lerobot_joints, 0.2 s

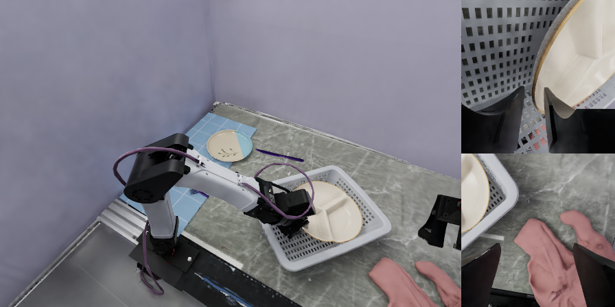R joints -9 64 70 -57 -12 -15, 267 -319 233, 65 11 -76, 18 -98 1, 86. L joints -60 96 57 -20 -18 -114, 226 -42 69, 51 -27 -82, 70 -43 58, 24. Camera -120 6 703, 60 33 -73, 48 -88 -1
{"right_j1.pos": -8.7, "right_j2.pos": 63.7, "right_j3.pos": 70.2, "right_j4.pos": -57.2, "right_j5.pos": -12.0, "right_j6.pos": -14.9, "right_grip.pos": 99, "left_j1.pos": -60.0, "left_j2.pos": 95.7, "left_j3.pos": 56.9, "left_j4.pos": -20.2, "left_j5.pos": -17.8, "left_j6.pos": -114.0, "left_grip.pos": 28}

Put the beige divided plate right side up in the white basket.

{"right_j1.pos": -8.7, "right_j2.pos": 63.7, "right_j3.pos": 70.2, "right_j4.pos": -57.2, "right_j5.pos": -12.0, "right_j6.pos": -14.9, "right_grip.pos": 100, "left_j1.pos": -61.2, "left_j2.pos": 91.0, "left_j3.pos": 59.5, "left_j4.pos": -25.1, "left_j5.pos": -19.1, "left_j6.pos": -115.2, "left_grip.pos": 28}
